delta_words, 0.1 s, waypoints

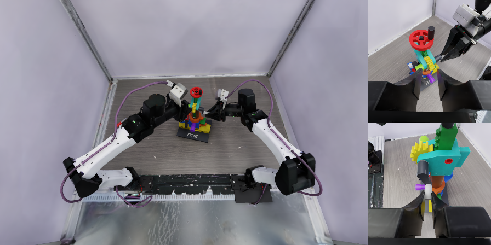R 93 718 447, -94 26 24, 24 -1 97, 14. L -6 616 422, 70 27 66, 70 -3 -72, 35. Camera 956, -3 87 49, 100 3 0

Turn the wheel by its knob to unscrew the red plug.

R near 1 tipaway 0 close 14 L right 17 up 39 away 22 tipaway 2 cw 12 tipleft 1 open 1
